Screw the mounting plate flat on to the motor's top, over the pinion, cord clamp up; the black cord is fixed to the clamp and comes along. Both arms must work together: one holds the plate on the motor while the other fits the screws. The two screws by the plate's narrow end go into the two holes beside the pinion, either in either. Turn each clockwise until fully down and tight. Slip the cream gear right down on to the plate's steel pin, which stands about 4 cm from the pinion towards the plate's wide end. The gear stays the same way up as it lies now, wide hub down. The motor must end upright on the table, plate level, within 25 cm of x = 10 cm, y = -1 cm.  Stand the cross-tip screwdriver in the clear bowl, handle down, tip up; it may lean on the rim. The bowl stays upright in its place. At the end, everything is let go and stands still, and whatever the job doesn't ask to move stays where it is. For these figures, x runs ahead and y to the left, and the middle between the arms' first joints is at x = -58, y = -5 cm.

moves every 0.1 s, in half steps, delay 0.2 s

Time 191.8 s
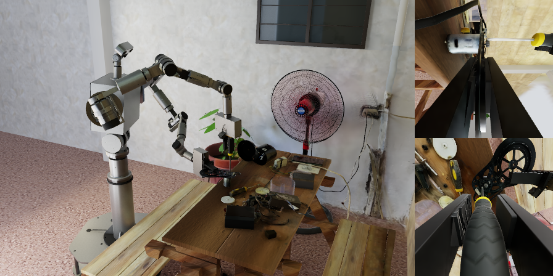C520 R523664672505600507437497578030e458561646 L507698686559499420500400502006e456664808

hold
R500500498500494500490
R500502498500488500490
R500504498500492500490
hold
R500502500
R500504502
R500504500
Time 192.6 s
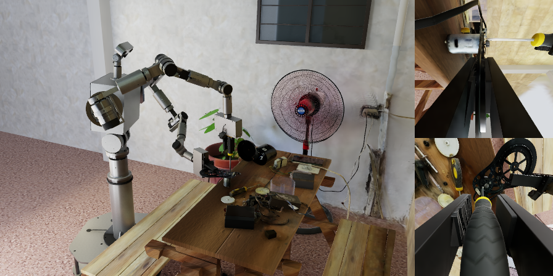C520 R523664672505600507433498574030e458561645 L507698686559499420500400502006e456664808

R500504500
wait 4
R498494500
R498490500
R500494500
R500500500
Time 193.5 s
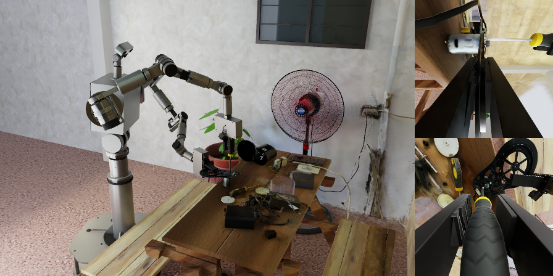C520 R523665672504600507433497574030e458561645 L507698686559499420500400502006e456664808

R500504500
R500504500
R500504500
R500504500
R500504500
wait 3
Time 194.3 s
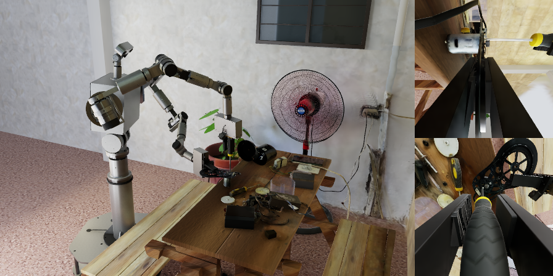C520 R523665672505600507433498574030e458561645 L507698686559499420500400502006e456664808

hold
R498500500500512500490
R496500502500524500490
R498500500500502500490
R500500498500478500490
R500500498500474500490
R502500498500474500490
R500500500500498500490
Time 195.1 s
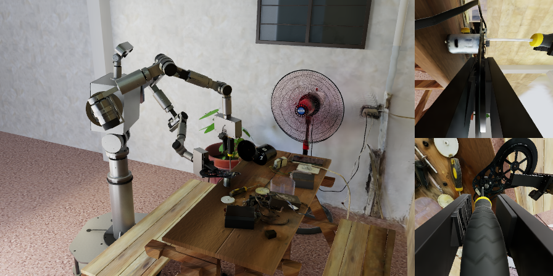C520 R523665672505600507432498573030e457560645 L507698686559499420500400502006e456664808

R498500502500522500490
R498500500500514500490
hold
hold
hold
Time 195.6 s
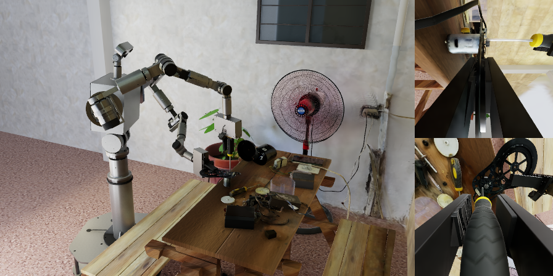C520 R523665672505600508433498574030e457560645 L507698686559499420500400502006e456664808

R500500502500516502490
R498502504500532500490
R500502500500504500490
R500500498500470500490
R502502498500464500490
R502500498500466500490
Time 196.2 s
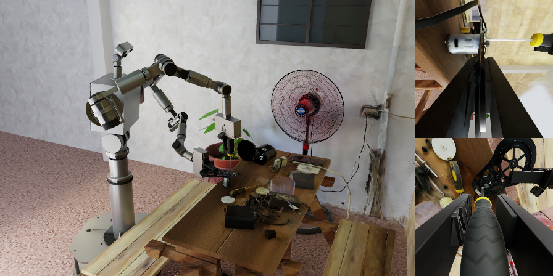C520 R523665672505600507437498577030e457560646 L507698686559499420500400502006e456664808

R500500500500498500490
R498500502500530500490
R498500502500518500490
hold
hold
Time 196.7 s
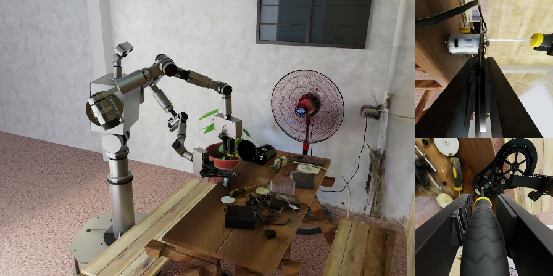C520 R523665672505600508433498574030e458561645 L507698686559499420500400502006e456664808

hold
R500500500500514500490
R498500500500528500490
R498500500500502500490
R500502498500474500490
R500502498500470500490
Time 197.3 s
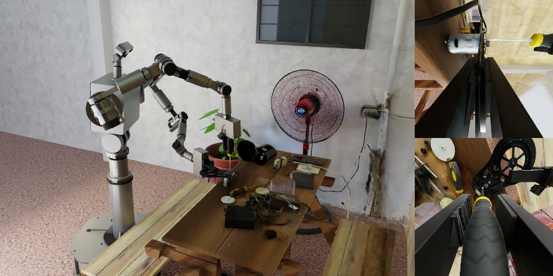C520 R523665672505600507440498580030e457560646 L507698686559499420500400502006e456664808

R502500498500470500490
R500500498500498500490
R498500500500526500490
R498500500500516500490
hold
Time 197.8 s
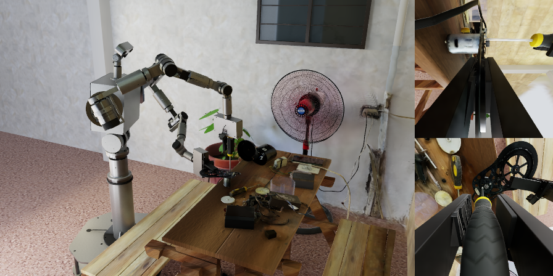C520 R523665672505600508432498573030e458561644 L507698686559499420500400502006e456664808

hold
hold
R500500500500514500490
R498500500500528500490
R498500500500504500490
R500498498500476500490
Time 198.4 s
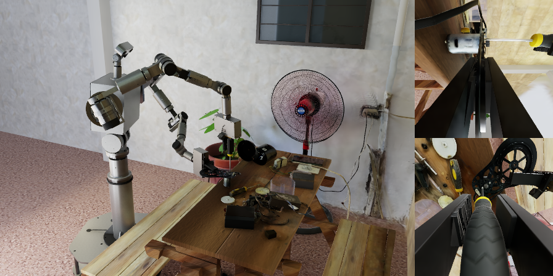C520 R522665672506600508439498579030e457560645 L507698686559499420500400502006e456664808

R502500498500470502490
R502502498500470502490
R502500500500496498490
R498500500500524500490
R500498502500516500490
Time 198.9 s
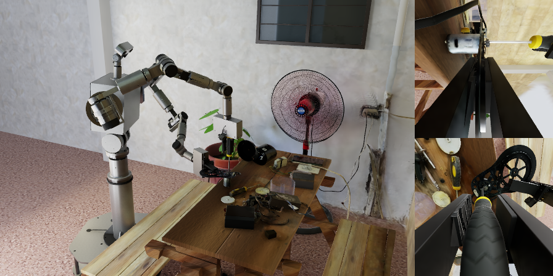C520 R522666672503600508427497568030e458561644 L507698685559499420500400502006e456664808

hold
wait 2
R500496498
R500490498
R502492502
R502498504
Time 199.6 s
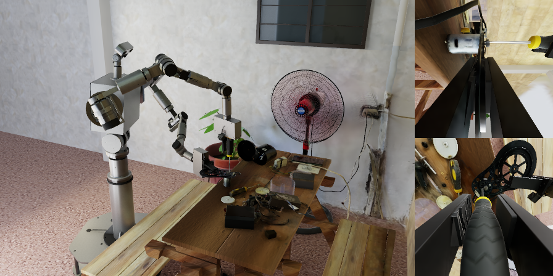C520 R522665671504600507433497574030e458561645 L507698686559499420500400502006e456664808

R504500504
R504500504
R504500504
R504498502
R504498502
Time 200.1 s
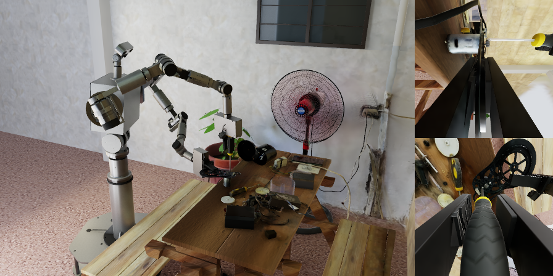C520 R523664672504600507433498574030e458561645 L507698686559499420500400502006e456664808

R502500502
hold
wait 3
R502500500500492500490
R502500500500482500490
R500500500502474500490
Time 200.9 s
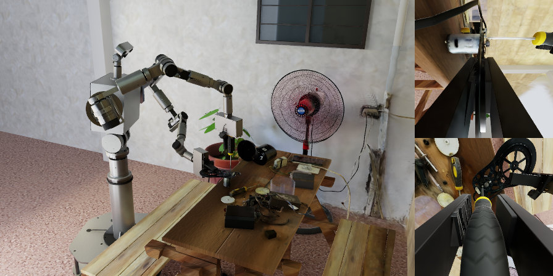C520 R523664673504600508431497572030e458562645 L507698686559499420500400502006e456664808

R500500500502470500490
R502500500500468500490
R502500500500468500490
R502500502500470500490
R502500502500468500490
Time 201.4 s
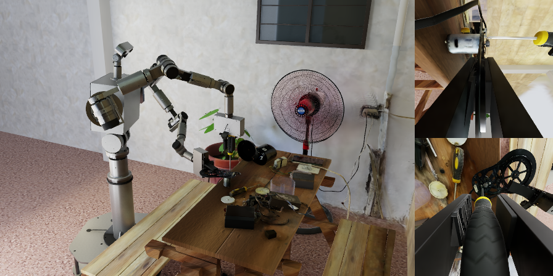C520 R524664673502600509413497549030e460564644 L507698686559499420500400502006e456664808

R502502500500470500490
R502502500500472500490
R502500502500480500490
R500500502500488500490
R500502500
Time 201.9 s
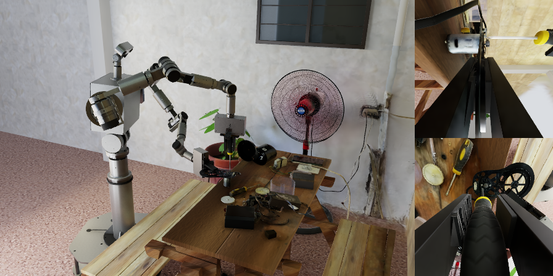C520 R524664673500600509403497526030e461566643 L507698686559499420500400502006e456664808

hold
hold
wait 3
R502500498
R502500496
R502500496
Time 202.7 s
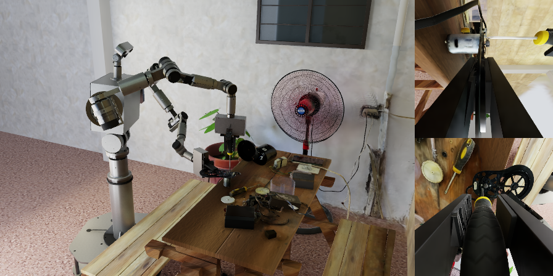C520 R524664673499600509402497522030e461567643 L507698686559499420500400502006e456664808

R502500496
R501498494
R501498494
R502498496
R502500496
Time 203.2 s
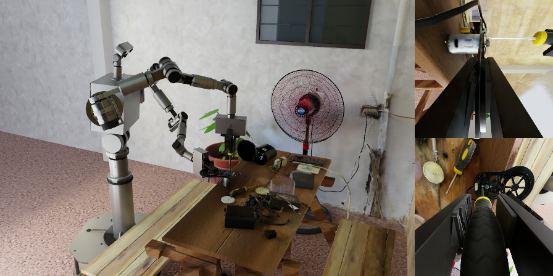C520 R525664672499600509402497522030e461567643 L507698686559499420500400502006e456664808

R500502498
R500504498
hold
R500502500
R498504500
